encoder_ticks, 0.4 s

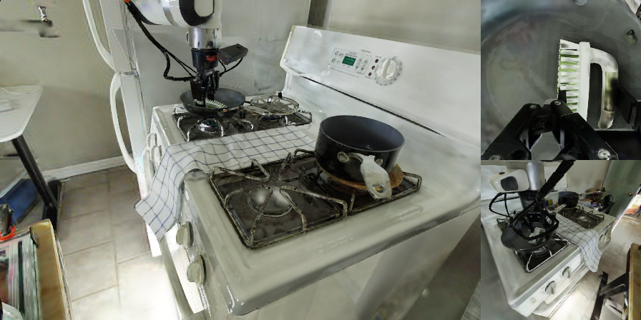R joints 24 22 2 -98 -2 121 -98, 590 286 69, 0 0 -100, -83 -55 0, 56. Camera 224 -375 348, 52 67 -53, 81 -59 4
2316,2302,2076,929,2029,3423,937,56

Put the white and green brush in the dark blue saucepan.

2311,2260,2071,988,2042,3322,993,16
